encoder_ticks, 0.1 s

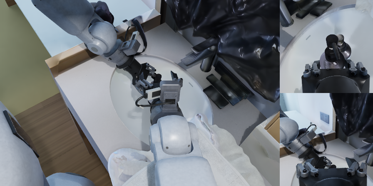R joints -133 -38 91 117 94 -8 -1, 499 39 158, 47 77 -44, 85 -52 0, 84. L joints 128 53 -60 -101 -98 1 1, 545 75 -31, 41 -54 -74, -82 -57 -4, 60. Camera 187 -329 821, 30 43 -85, 83 -56 0
531,1615,3083,3379,3122,1957,2039,84,3501,2648,1367,897,937,2056,2060,60

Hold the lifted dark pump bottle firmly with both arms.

539,1620,3079,3363,3107,1946,1983,85,3476,2630,1372,886,941,2061,2083,19
